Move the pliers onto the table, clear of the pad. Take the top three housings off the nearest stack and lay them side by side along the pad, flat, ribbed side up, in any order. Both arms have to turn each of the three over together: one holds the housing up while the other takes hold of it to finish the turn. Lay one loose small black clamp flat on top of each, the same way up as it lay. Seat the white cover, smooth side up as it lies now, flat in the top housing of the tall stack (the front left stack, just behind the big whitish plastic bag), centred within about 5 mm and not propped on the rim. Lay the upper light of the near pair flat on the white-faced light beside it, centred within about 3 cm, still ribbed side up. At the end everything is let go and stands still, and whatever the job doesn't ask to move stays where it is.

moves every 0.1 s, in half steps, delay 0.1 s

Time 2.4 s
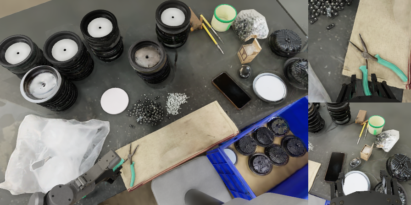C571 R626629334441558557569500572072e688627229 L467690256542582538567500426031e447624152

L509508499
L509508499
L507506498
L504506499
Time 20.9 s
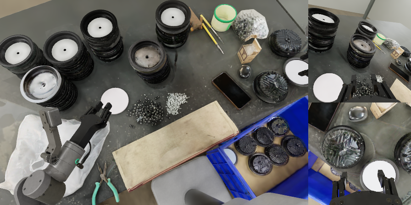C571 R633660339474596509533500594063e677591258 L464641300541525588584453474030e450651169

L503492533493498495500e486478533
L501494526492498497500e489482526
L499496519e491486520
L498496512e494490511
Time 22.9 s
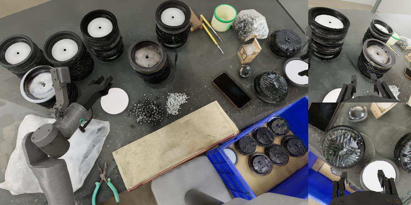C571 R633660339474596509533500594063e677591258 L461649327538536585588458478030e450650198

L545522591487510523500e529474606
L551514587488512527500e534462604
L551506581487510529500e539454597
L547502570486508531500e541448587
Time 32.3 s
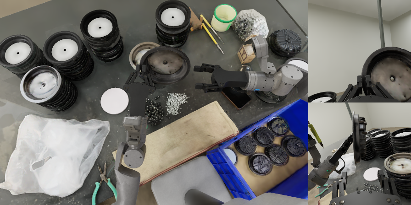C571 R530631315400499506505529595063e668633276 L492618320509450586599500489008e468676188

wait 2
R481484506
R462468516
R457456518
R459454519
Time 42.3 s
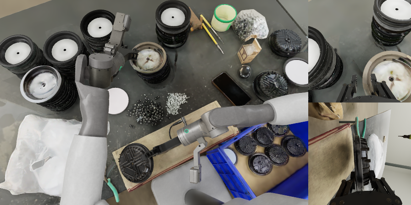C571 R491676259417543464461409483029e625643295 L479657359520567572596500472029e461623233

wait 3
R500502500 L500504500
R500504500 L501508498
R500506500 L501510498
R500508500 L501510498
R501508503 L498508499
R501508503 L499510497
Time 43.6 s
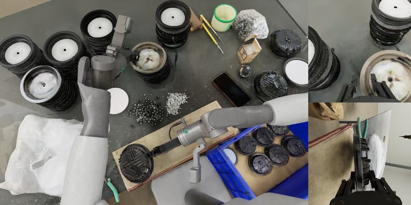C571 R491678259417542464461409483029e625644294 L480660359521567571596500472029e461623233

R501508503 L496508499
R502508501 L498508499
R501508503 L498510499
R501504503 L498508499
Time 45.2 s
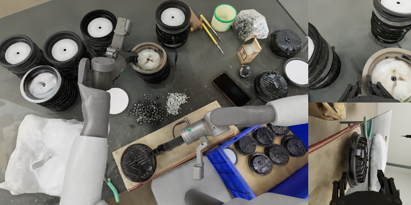C571 R495682261417542463462409483061e629645293 L479662358521567571596500472011e461623233

R527508512
R526508511
R526472511 L500462500
R528436510 L500424500
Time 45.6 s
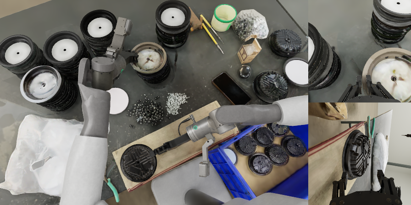C571 R500683263417542463461409484061e634644293 L479661358521568571596500472011e461623232

R518438521495504502500 L503432497509500499490
R512464526487508502500 L505466491514498497490
R512478526481508499500 L502490484514498497490e469512463
R508486520487506500500 L504494489510500497490e479502475
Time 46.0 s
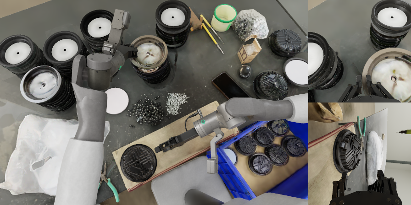C571 R504673266416539462461408492061e639640292 L480651357521563575596500473011e458621230

R506490519487508500500 L500494487508498501490
R510486521481508499500 L503488486513498498490
R511484528478510501500 L506488483514500497490
R508490520487508500500 L502494488507500498490
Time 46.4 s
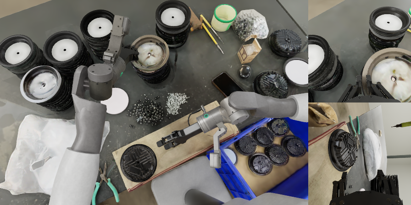C571 R506670269414534461461408506061e642640292 L481649355521556580596501474011e454623224

R508490518487506500500 L504492489509498499490
R510484521481508499500 L503488486514498497490
R511484528479510499500 L504490482514498497490
R508492520487506500500 L502494488507498498490
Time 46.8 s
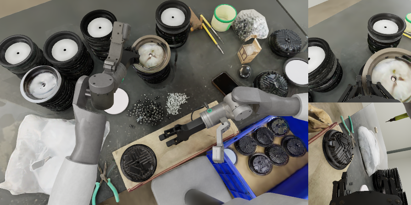C571 R507667273412529462461410520061e645639291 L482646352521549585597502475011e451626219

R508492518487506500500 L506492489510500497490
R510486521481508499500 L503486486514498497490
R512484526479510499500 L502490482514498497490
R508490518487506500500 L504494489509500499490
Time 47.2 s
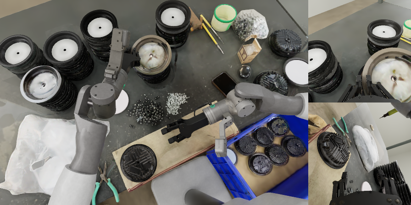C571 R509664276411524462463413533061e647639290 L483644350521541589597502476011e449628215

R508492518487506500500 L502494488507498498490
R510486521481508499500 L503486486511498498490
R512486526479510499500 L504486482514498497490
R508492518487506500500 L502494490509498499490
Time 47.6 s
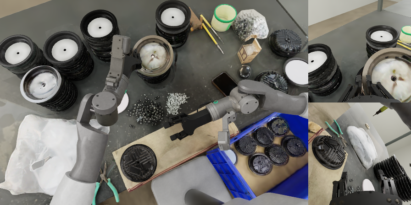C571 R511661279409519464464419546061e649639289 L484641347521534592597502477011e447631211

R508492518488506498500 L502494488509498499490
R510486521481508499500 L503488486514498497490
R512484526479510499500 L502488484514498497490
R508492518487506500500 L500496487509498499490
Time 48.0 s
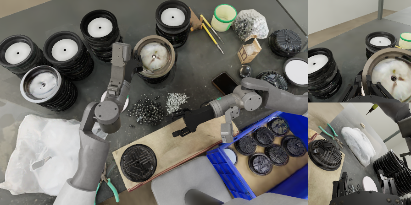C571 R512658283407515466467425558061e651638287 L485639345521525595598502478011e446633207

R508490518487506500500 L502492488509498499490
R511486521481508499500 L503488486511498498490
R512486526479510499500 L504486484514498497490
R507492515488506498500 L502494488509500499490
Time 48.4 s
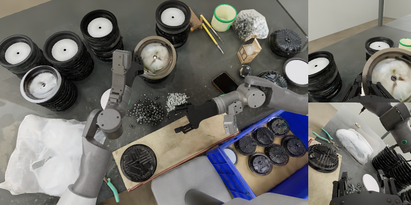C571 R514655286405511469470433568061e654637286 L485637342520517597598502480011e445634203

R508490514488506498500 L502494488509500499490
R510484519481508499500 L503488486513498498490
R513484522480508501500 L504490482514498497490
R510492514487504500500 L502494488508498496490
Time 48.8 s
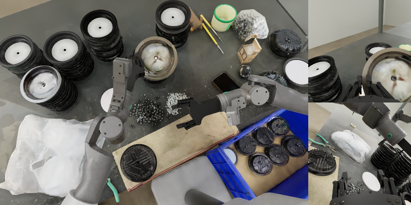C571 R516652290404508473474443578061e656637285 L486635339519509598598503480011e445636200

R508490514485506499500 L500494489507498498490
R510484521481508499500 L503486486513498498490
R513484522479508499500 L504488482514498497490
R508490514488506498500 L504494489509498499490
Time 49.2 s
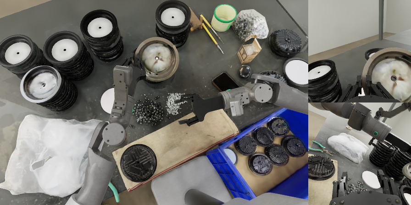C571 R518649293403504477477454586061e658636284 L487632337518500598598502482011e444637197

R508490514487506500500 L502492488509498499490
R510484519481508499500 L504488484511498498490
R513484522479508499500 L504490484514498497490
R509488512487504500500 L502494490510498497490
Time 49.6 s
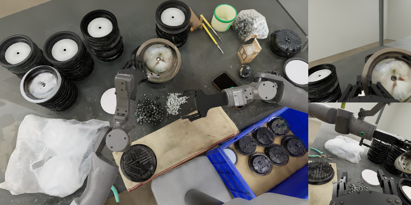C571 R519646297402502481482465592061e660635283 L488630334517492598599503483011e444639195

R508490514487506500500 L502496488507498498490
R511486517481508499500 L504488484511498498490
R511484521479508499500 L504488482514498497490
R508490514487506500500 L502496488509500499490
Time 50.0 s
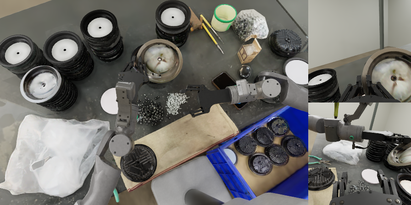C571 R521643300401500486486477596061e662634282 L489627332516484597599502484011e445640194

R508488514489506500500 L502498488507500498490
R510484519481508499500 L503490486511498498490
R511482521479508499500 L506490483514498497490
R509488512487504500500 L504496489510500497490
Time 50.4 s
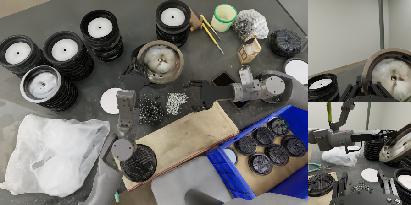C571 R523641303400499491491490599061e663633280 L489625329515475596599502486011e445641192

R508488514489506500500 L506496489507500498490
R509486516483508500500 L505490487511498498490
R511486517483506500500 L505492485511498498490
R510488514485506499500 L506496489508500496490
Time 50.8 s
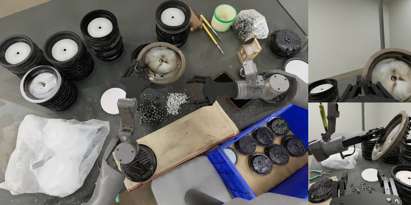C571 R525638307400498495495501600061e665632279 L490623326513468594599502487011e445643192

R508488514488506498500 L506494489508500496490
R507488511489504500500 L506492489509498499490
R506486513489504500500 L505494491507498498490
R507488511490504498500 L505496491507500498490
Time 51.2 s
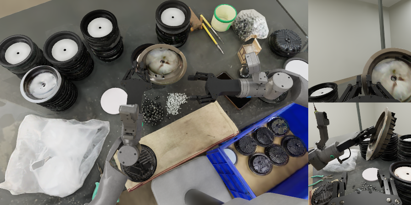C571 R526636309400498499499512599061e666631278 L490621324512462592599501488011e446644191

R507486511492504499500 L505496491507500498490
R505486510494504500500 L504498495
R504488508496504501500 L503498497503500499490
R504490506496502501500 L504496495505500498490
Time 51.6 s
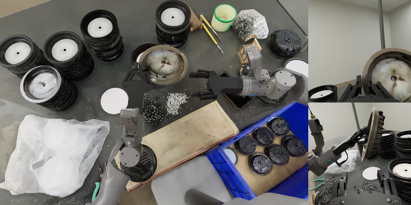C571 R527635311400499502502519598061e667630278 L491620323511459590599501488011e446645191

R504490506496502501500 L502496494
R504490508496502501500 L502500494504500499490
R504490508496502501500 L502498494
R504490508496502501500 L501500496503498499490
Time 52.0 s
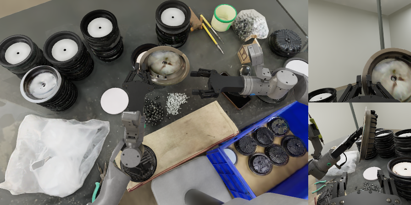C571 R528634312400498503503523597061e668630277 L492619322511455589599501488011e446646192

R504488508496504501500 L501498496505498498490
R504488508 L504498495
R504490506496502499500 L501500496503500499490
R504490506496502501500 L499498496504500499490
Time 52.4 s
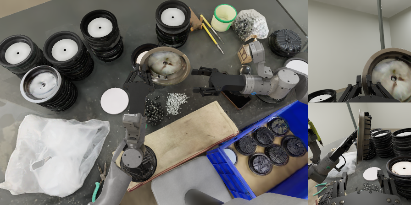C571 R528633313400499506505527596061e668629277 L492619321510453588599500489010e447647192

R504488506496502501500 L499498496
R504488506496502501500 L501498496503498499490
R502490505 L501498496
R501492504 L503500497
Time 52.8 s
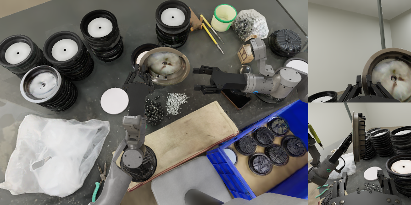C571 R529632314400499507506531595061e669629276 L492618320509451587599500489010e447647192

R501494503
R501494503
R501494503
R501494503
R499496502
hold
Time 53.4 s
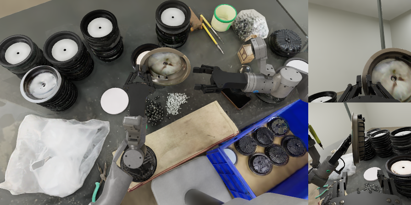C571 R529631315400499507506531595061e668629277 L492618320509451587599500489010e447647192

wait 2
R483484506501504498500
R464468512503506499500
R455456507
R458460510
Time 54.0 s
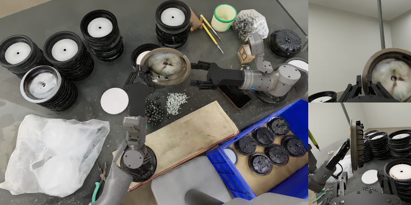C571 R525628317400500510509530595061e666629279 L492618320509451587599500489010e447647192

R467468509
R474476507
R486488503
R496494501
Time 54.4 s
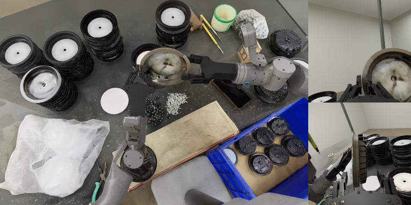C571 R519622318400499510509529595061e660630284 L492618320509451587599500489010e447647192

hold
hold
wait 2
R500500500500500500460
R500500500500500500460
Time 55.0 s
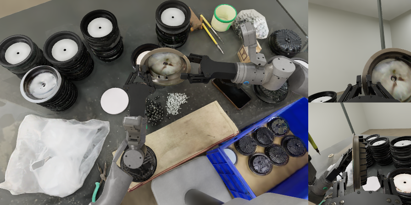C571 R518622318400499510509529595055e660630284 L492618320509451587599500489010e447647192

R500500500500500500460
R500500500500500500470
R500500500500500500472
R500500500500500500472
